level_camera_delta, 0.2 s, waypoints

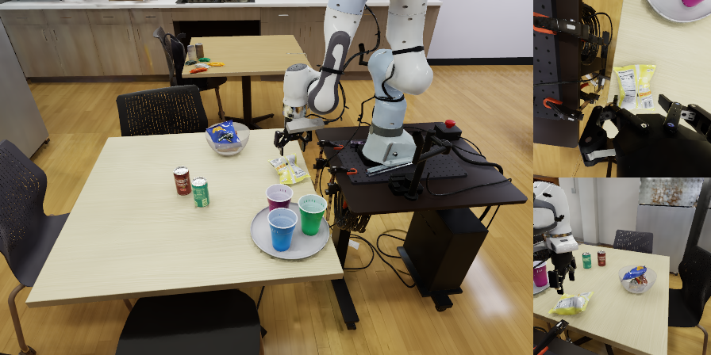R 102 751 1171, 0 100 0, -94 0 -33, 87. Camera 859, 0 60 80, 100 0 0

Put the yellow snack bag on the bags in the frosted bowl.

R488503504500500500500
